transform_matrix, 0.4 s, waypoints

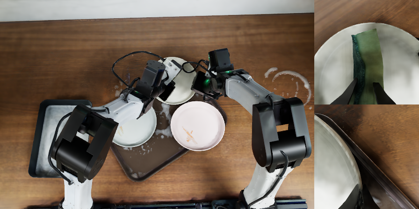R 423 -135 23, 31 32 -89, -27 -87 -41, 3. L 448 -32 53, 61 -45 -66, -65 -75 -9, 17. Camera 32 21 894, 35 -1 -93, -3 -100 0
right matrix: 0.912 -0.268 0.309 0.423 -0.366 -0.872 0.325 -0.135 0.182 -0.409 -0.894 0.023; gripper: 0.003
left matrix: 0.457 -0.652 0.605 0.448 -0.485 -0.753 -0.446 -0.032 0.746 -0.090 -0.660 0.053; gripper: 0.017

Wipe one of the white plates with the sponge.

right matrix: 0.915 -0.261 0.307 0.422 -0.358 -0.876 0.323 -0.135 0.184 -0.406 -0.895 0.023; gripper: 0.000
left matrix: 0.459 -0.616 0.640 0.449 -0.487 -0.777 -0.399 -0.017 0.743 -0.128 -0.657 0.103; gripper: 0.000
